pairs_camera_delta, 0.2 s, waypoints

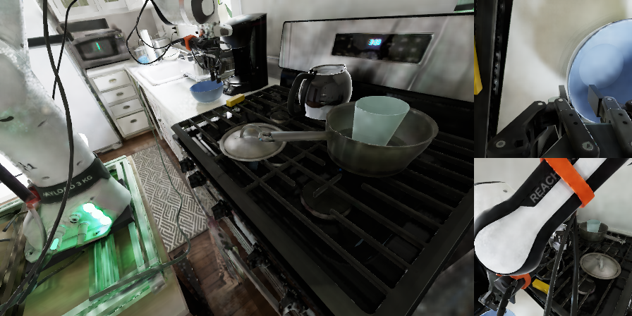R -95 -355 867, 6 70 71, -73 -46 51, 32. Camera 356, -13 -78 -62

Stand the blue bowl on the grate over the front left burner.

position x=+4 y=+18 z=+15 rotation rx=+0.0 ry=-0.1 rz=+0.0 grip=-1
